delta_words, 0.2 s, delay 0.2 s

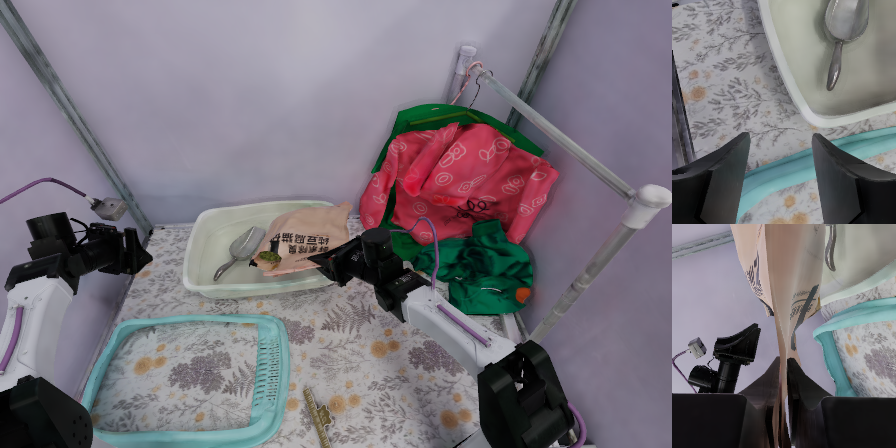R -52 620 455, -68 37 63, 20 92 -33, 5. L -470 617 468, 18 56 81, 98 -1 -20, 48. Camera 873, 0 74 67, 100 1 0

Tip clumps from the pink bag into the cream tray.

R left 11 up 5 away 39 tipaway 11 cw 4 tipright 11 close 5 L right 0 tipaway 0 open 1
